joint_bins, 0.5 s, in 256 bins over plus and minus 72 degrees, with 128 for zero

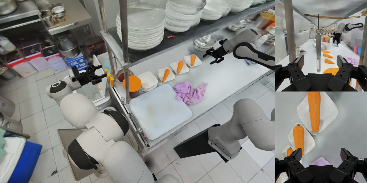R joints 65 -72 -93 -118 -55 120 2, 497 -620 172, 33 32 -89, -73 -51 -46, 85. L joints 8 50 9 -71 -89 74 77, 718 205 307, -2 -100 2, -100 2 0, 72. Camera 149 305 946, 43 -28 -86, -52 -85 2

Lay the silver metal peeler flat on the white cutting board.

128 128 128 128 128 128 128 255 122 126 124 124 126 137 129 116
